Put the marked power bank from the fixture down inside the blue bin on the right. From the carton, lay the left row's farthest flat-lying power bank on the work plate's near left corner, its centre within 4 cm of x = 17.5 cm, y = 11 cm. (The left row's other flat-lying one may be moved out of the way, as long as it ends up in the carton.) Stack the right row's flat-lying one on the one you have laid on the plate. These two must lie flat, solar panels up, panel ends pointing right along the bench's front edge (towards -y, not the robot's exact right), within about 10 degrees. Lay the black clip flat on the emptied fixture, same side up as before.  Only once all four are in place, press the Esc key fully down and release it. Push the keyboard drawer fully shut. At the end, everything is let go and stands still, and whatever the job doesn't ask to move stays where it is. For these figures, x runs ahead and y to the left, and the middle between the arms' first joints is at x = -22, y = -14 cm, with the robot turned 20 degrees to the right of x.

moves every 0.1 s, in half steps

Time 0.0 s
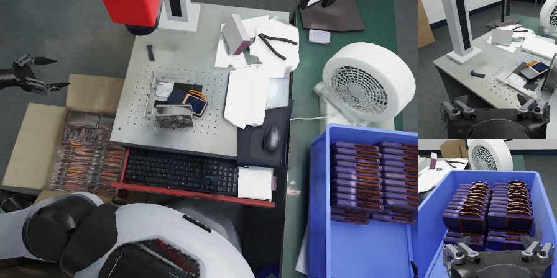C574 R638687223496559580600502503090e565655120 L389682355569556545554501416090e352656232

R485498515499496498500 L514506501499506503500
R472498527498492497500 L530512504499514503500
R438496560496484493500e506466494 L566526507497530506500
R411494587495478491500e514456497 L589538512496542509500e481442581
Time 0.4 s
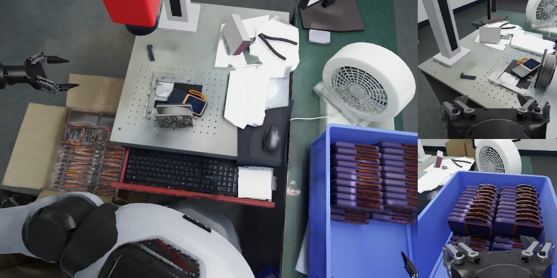C574 R630686231493561579600498510090e566652120 L399685356574559534540502408090e351652240

R391494600492470491500 L606544514497550511500e484430606
R389494604492470491500 L605554512493550513500
R386494608494470490500 L609554510492550511500
R385492606494470490500e562466532 L610554512493550513500
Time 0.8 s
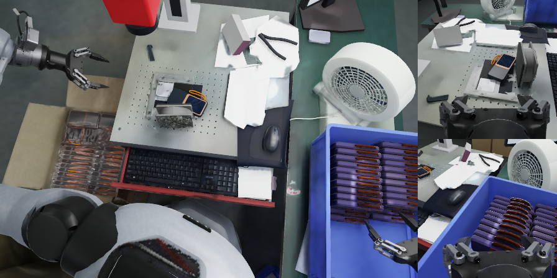C574 R609685253483565574595492529090e575647125 L423695359576565504503502400090e351640265

R385490606494470490500e573458544 L604558510493546513500
R385494601493470488500 L603560509495544512500
R387494600493470488500 L598568507495540512500
R386494603494470490500 L600570506494538510500
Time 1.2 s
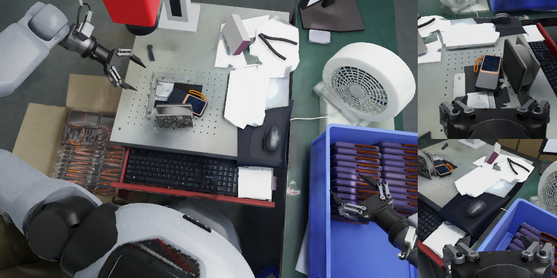C574 R587684274474570566586486548090e592639138 L446706361568570478471499404090e363629293

R393492599494470490500 L589572503496534509500
R398494592492472491500 L580574503498528508500
R429494565496480493500 L554556502497518506500
R456496541497488495500 L532536500497510504500
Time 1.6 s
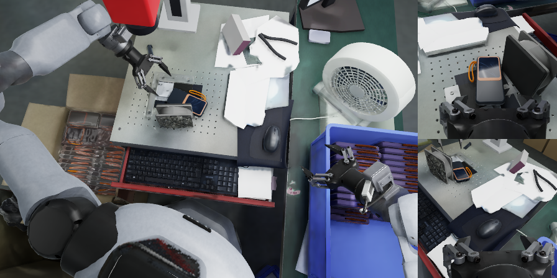C574 R569682290468575558576484563090e606630158 L461718361559573465454495411090e378626310

R485498518 L511518503
R494498506 L503508501
hold
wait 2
L506512499
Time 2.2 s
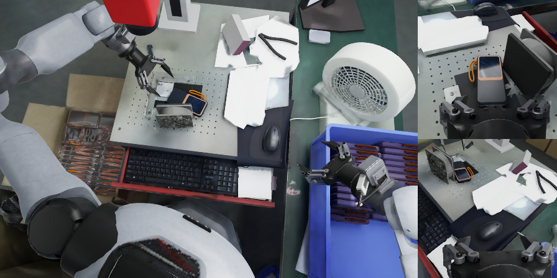C574 R568682292468575558575484564090e608629161 L462720362559573465453495412090e380626312

L515522494
L528538484
L537550477
L535548473
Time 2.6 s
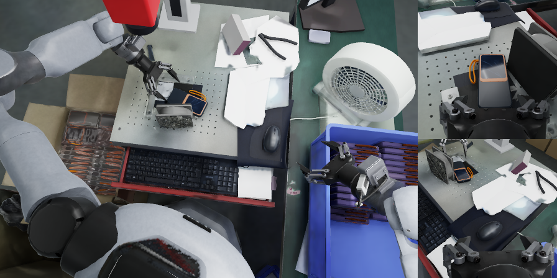C574 R568682292468575558575483564090e608629161 L468727360559573466454496411090e382628314

L529540474
L523530480
L518526483
L510514490499502503460
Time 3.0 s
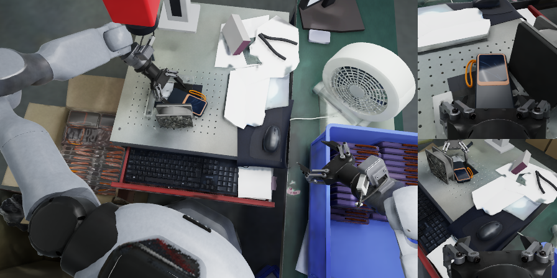C574 R568682292468575558575483564090e608629161 L473733357559573465454495412084e385629316

L503504494499502503460
L501500497500502500460
L502500499500502500460
L502498499500502500460
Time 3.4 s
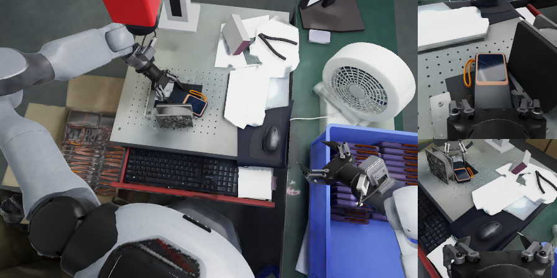C574 R568682292468575558575483564090e608629162 L473733356558573464453495412069e385629316

L500498500500500500460
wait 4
R489506513500496500500 L504488507501500497490
R477512529499494498500 L508474514503500496490
R449528556497488495500 L528456526507498492490
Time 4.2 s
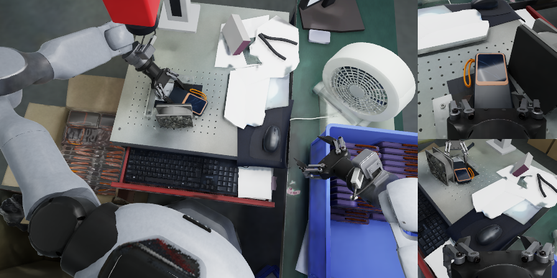C574 R564683297467575557573482566090e610626169 L474731357559573465453496412069e385629316

R428538577494482494500 L543444531509498488490
R415542586493478492500 L570456523510498485490
R419544593493480492500e508446665 L588472515510498485490
R416544595493478492500e489444669 L595482502510500485490
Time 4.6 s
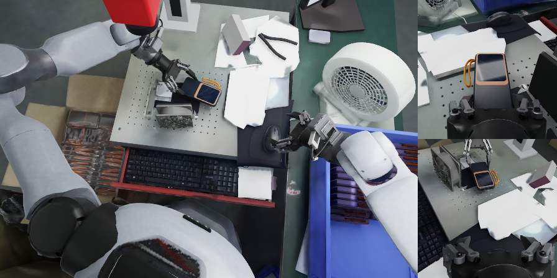C574 R547691316463579549561481577090e613618200 L488723362567569472455507411069e387628317

R424542598494480490500 L592488501510500485490
R422540599495480491500 L568492499506500490490
R420542598493480492500e440470655 L548492496503500494490
R424540598495482491500e426468647 L523496501
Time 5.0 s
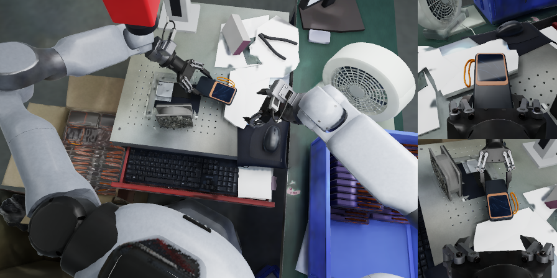C574 R529699336461583540547481586090e604611232 L500722363571566475456514411069e391629320

R434538594497482490500 L511498499
R454528569496488493500 L504498500
R473522545495492496500 L504498500
R491512521e473490526 L504496500
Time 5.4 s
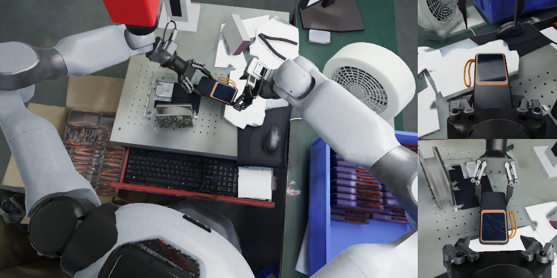C574 R519703348461586534538481591090e592609250 L501722362571566475456514411069e391629320

R499508507e491488508 L504498500
R507504501
hold
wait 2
R491520505500502500500
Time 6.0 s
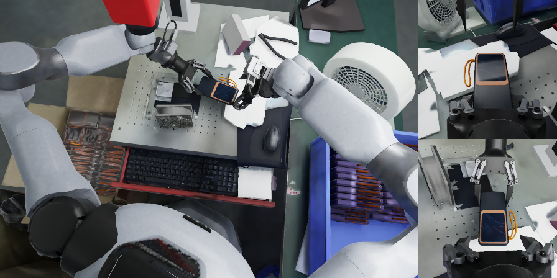C574 R520704349462586534538481590090e591609252 L501721362571566475456514411069e391629320

R485538511
R475560512
R475566521
R479558516
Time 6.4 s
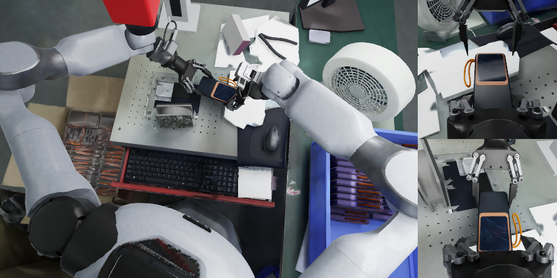C574 R515715353462586534539481590090e588614257 L501721362571566475456514411069e391629320

R485544513e480518522
R493524508500502500460e489504513
R498512501500500500460
R502504499500500500460
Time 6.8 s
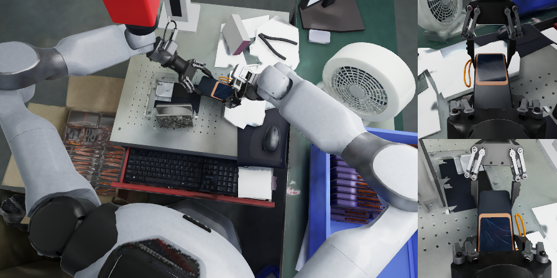C574 R513719354462586535539481590069e585616260 L501721363571566475456514411069e391629320

R501504497500500500460
R501504497500500500460
R501504497500500500460
hold
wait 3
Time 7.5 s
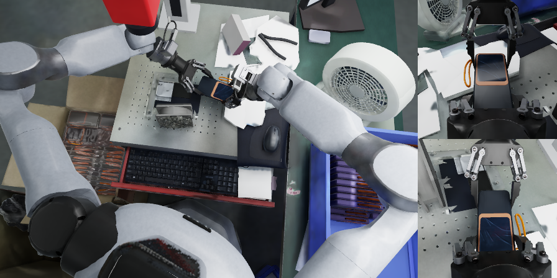C574 R513719354462586535539481590069e586616260 L501722363571566475456514411069e391629320

L499500498500500500522
L499500498500500500522
L500500500500500500519
R497494504 L497500502500500500505
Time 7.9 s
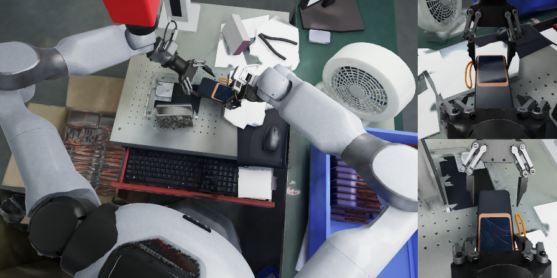C574 R514720353462586534539481590069e586617260 L501721362571566475455514412089e391629320

R497492504
R497494504 L497502504
R499494503
R516494496 L485490506
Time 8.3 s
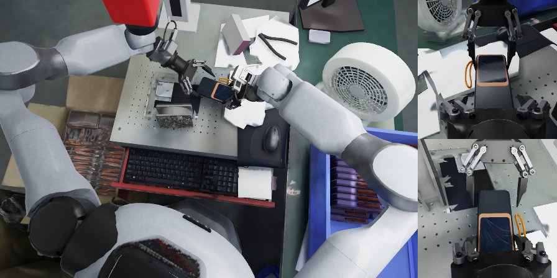C574 R514719353462586535539481590069e587616259 L501721362571566475455514412089e390629319

R532492487 L473476508
R559482462 L445470524513502502494
R576472439503500501490 L426472535525506504494
R570450420505498502490 L420488541536510507485
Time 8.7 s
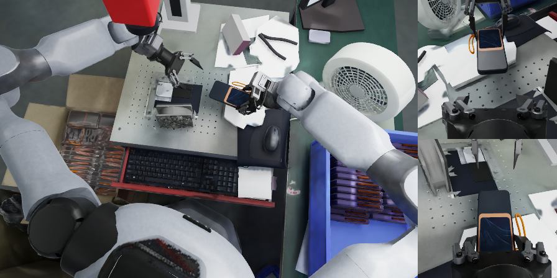C574 R527714345462585536540479589069e595612247 L488716369568571482452525416083e383627314

R552436404508496502490 L420506541544514510488
R537426399509496504490 L426512539545512514485
R539428398508498502490 L429512542543510519490
R536428397508496502490 L437508542541510523487
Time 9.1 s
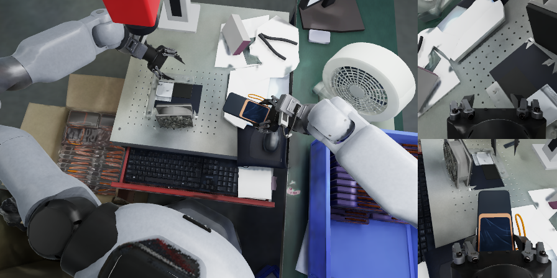C574 R537699325460582541539474589069e606605221 L471718380557582502441543432065e375626307

R539428398508496502490 L437508542540508526492
R546436398506498503490 L439508543541508528489
R551442398505498504490 L443508541539508529493
R560452398500498504490 L446510539539508529490
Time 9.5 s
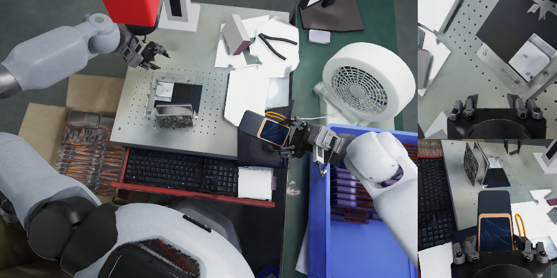C574 R548686304457579543538472588069e611607191 L457720391539588527427547450053e370626303

R565460399497498504490 L446510539539508529493
R573472402493500504490 L451512535535508533491
R579482403490500506490 L454512533531508535494
R587494410488500507490 L469512527525508541494
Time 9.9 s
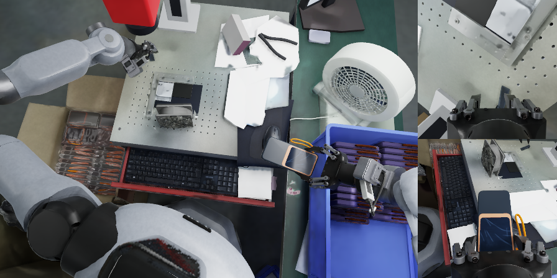C574 R564681282453581536536480591069e609618168 L445721400518586548414537466043e370626302

R592502414485502506490 L476514523521508546500
R593506413482502505490 L493512516517510546500
R594508415482502505490 L492516511511506549500
R597512420482504505490 L503512505505506538500
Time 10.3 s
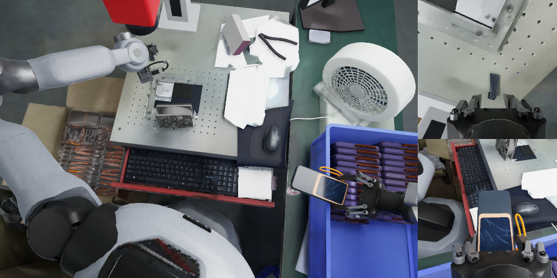C574 R581682264450583526536493593069e606625158 L443722404492581558404510473040e379623311

R556506453490504503490 L505508502501504518500
R577506425486502503490e470374483 L497506502502500515500
R607510396480504505490e457330497 L497504502501500511500
R634514375475508505490e447306525 L504504500
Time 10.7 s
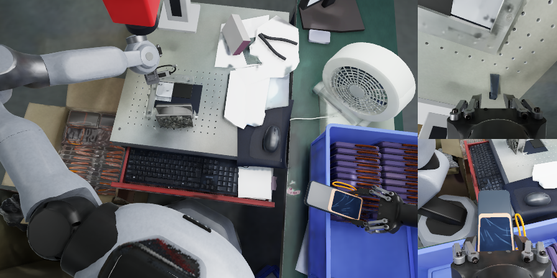C574 R593683251446582517533502594069e602607160 L443722405486580559403502474040e384622315

R636516375476510502490e451324564 L496504500
R616520392475506500490 L497504499
R592544402479504503490 L497504499
R585562406482502501490
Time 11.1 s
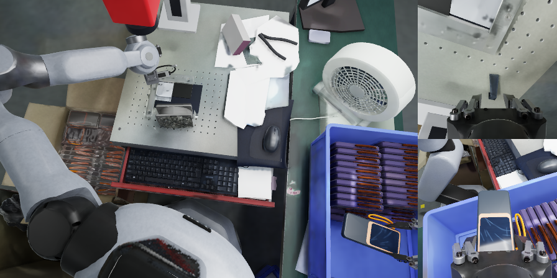C574 R614688231444583508535514593069e597584175 L443723405486580559403502474040e384622315

R558590424491502500490
R539604446499502498490
R505616468508502502490e536578457
R490616483512502500490e529584445
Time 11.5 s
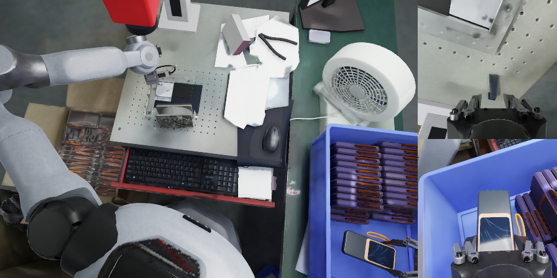C574 R621711221445583510536512593069e603594175 L443723405486580559403501474040e384622315

R481612499516502500490
R479610503516500500490
R477606497512500500490e514598447
R480598497510500501490e506610437
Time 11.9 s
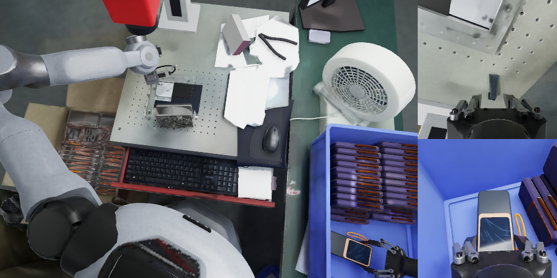C574 R617734220446582518535503594069e606611165 L443723405486580559403501474040e384622315

R491564509509502500490
R500540504
R503518501e495540480
R499506498e497522486
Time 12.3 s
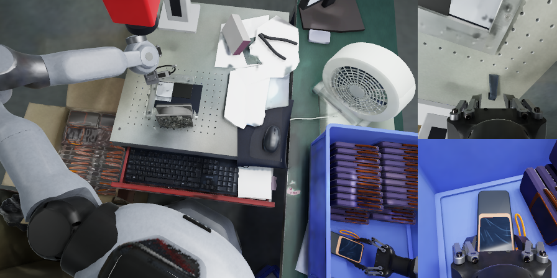C574 R616741221446582521536500593069e606623159 L443723405486580559403501474040e384622315

hold
hold
R500502496
R500502496
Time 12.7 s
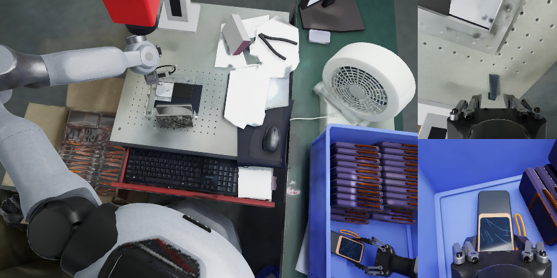C574 R616741222446582521536500593069e606624159 L443723405486580559403501474040e384622315

hold
hold
hold
R500500500500500500519 L496516509
R500500500500500500519 L491532521500502500500
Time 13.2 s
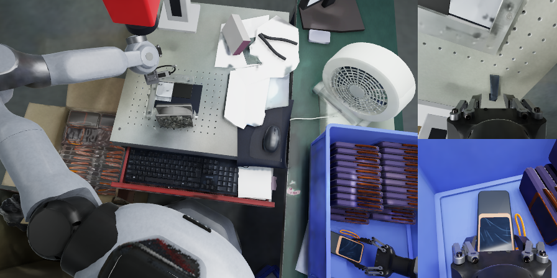C574 R616741221446582521536500593076e606623159 L443725406486580559403502475040e385622315

R500500500500500500517 L485540527499504503500
R500500500500500500505 L486540528
R502486499e501484506 L490530524
R503472498e501464513 L493522516
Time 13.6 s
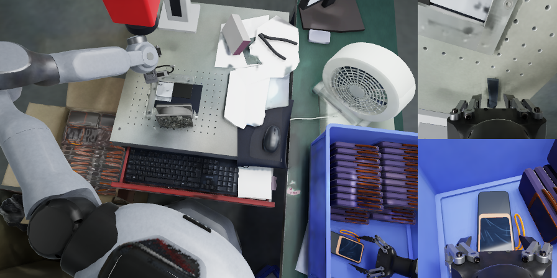C574 R617739221447582521537500593086e606620160 L441732411486580559403501477040e388624318

R505442497 L497510506500500500460
R506420494 L498504501500500500460
R505402493 L500500500499500498473
R498394492e472422500 L500500500499498498484
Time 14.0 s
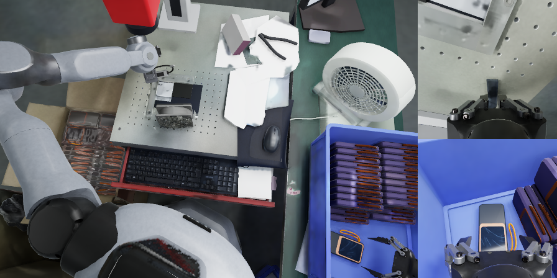C574 R618721221447582521537500593086e603603165 L441733412487580559403501477017e389625318

R497388495e465434487 L499500498500498500484
R497386502 L499500498500500500484
R497392499
R498400497
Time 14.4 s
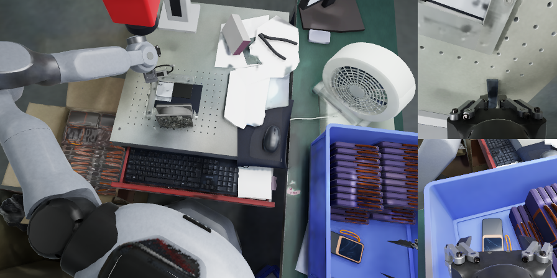C574 R618698221446582521537500593086e596590163 L441733412487580559403501477017e389625318

R497430499e479482482
R500456500e488500479
R496482505
R497496504
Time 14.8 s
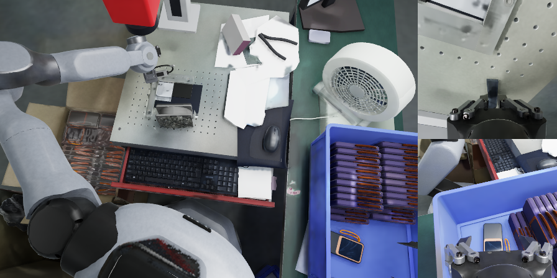C574 R618690221447582521536500593086e594587161 L441733412487580559403501477017e388625318

hold
hold
L506486494500510500490
L512470489500520500490
L525450475502540499490
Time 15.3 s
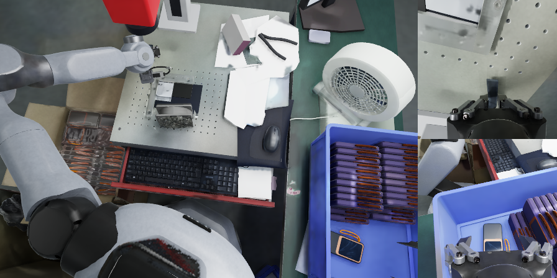C574 R618690221446582521536500593086e594587161 L443729409494580560401501489017e384624314

L538440461502560499490
L541458450500564500490
L544474448501564497490
L544488448499566498490
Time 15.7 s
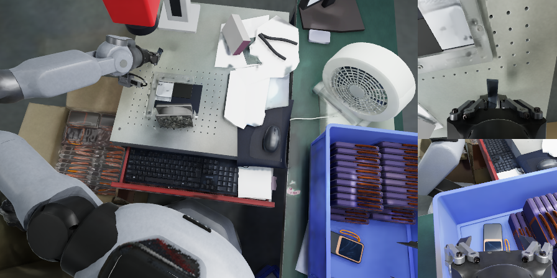C574 R618690221446582521536500593086e594587161 L454722398524580555408501538017e371623303

L539494451500564500490
L538494453502564499490
L535496455502562499490
L533498456501562502490
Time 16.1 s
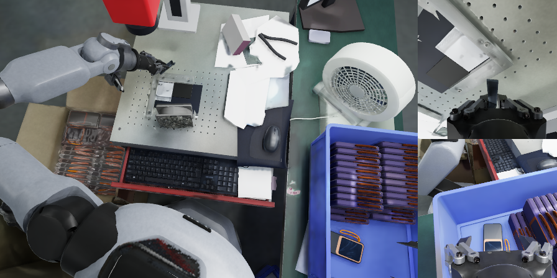C574 R618690221446582521536500593086e594587161 L464721385548580536438502578017e368624299

L536496457501564502490
L537496459502564499490
L535498460503564501490
L534510458502564503490
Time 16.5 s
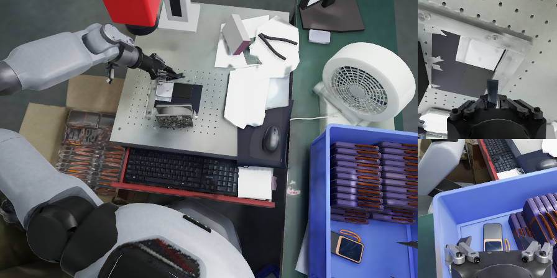C574 R618690221446582521536500593086e594587161 L473720373560579509484501599017e374621306

L537518456501564502490
L528540464501552502490
L522556474501538502490
L508550486499520503490
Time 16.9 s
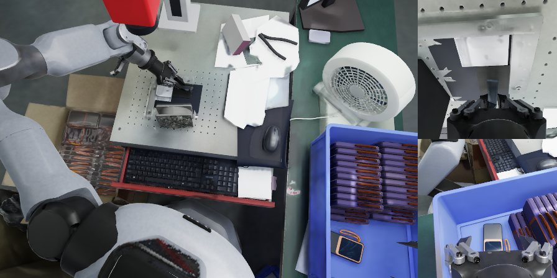C574 R618690221446582521536500593086e594587161 L480728364560579488518501598017e386619316

L499538498499506503490
L496518505
L499506503
L500500504
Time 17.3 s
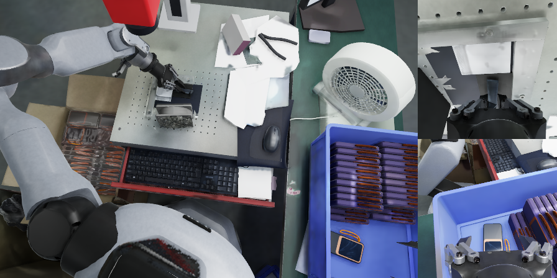C574 R618690221446582521536500593086e594587161 L479731364559580487520502598017e389620318

L500500504
L500500504
L500500504
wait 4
L500500500500500500522
